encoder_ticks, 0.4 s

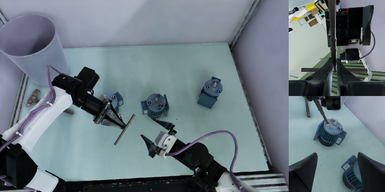R joints 51 49 20 30 -6 -23, 205 -39 228, 54 84 1, 77 -49 41, 67. L joints -22 93 81 -75 63 -62, 196 50 273, -30 -84 -45, 72 -51 47, 7. Camera -41 -21 926, 47 0 -88, 4 -100 2
2632,2609,2279,2384,1980,1783,67,1796,3109,2974,1190,2759,1339,7

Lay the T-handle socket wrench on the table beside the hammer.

2582,2688,2450,2130,1920,1697,68,1902,3034,2925,1105,2607,1537,0
